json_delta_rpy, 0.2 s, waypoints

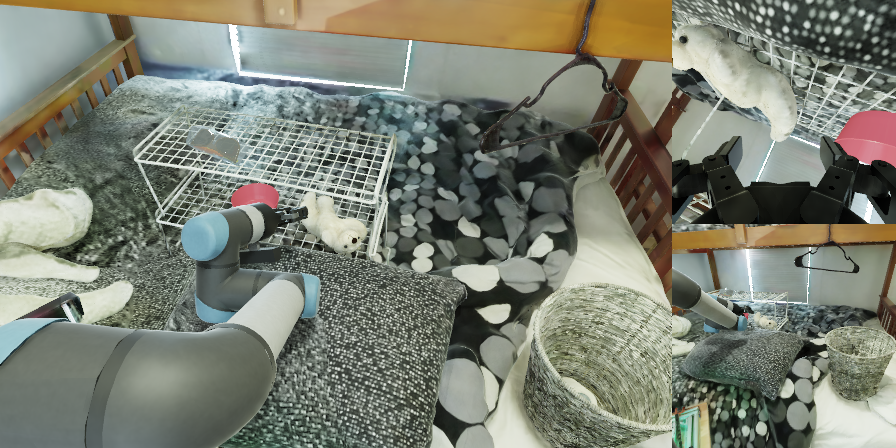R 672 -418 265, 45 -72 -52, 64 67 -38, 70. Camera 10 -155 938, 61 -36 -71, -49 -87 1

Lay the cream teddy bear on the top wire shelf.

{"arm": {"position": {"x": 15.2, "y": -20.0, "z": -14.4}, "rotation": {"roll": 0.0, "pitch": 0.0, "yaw": -1.0}}}
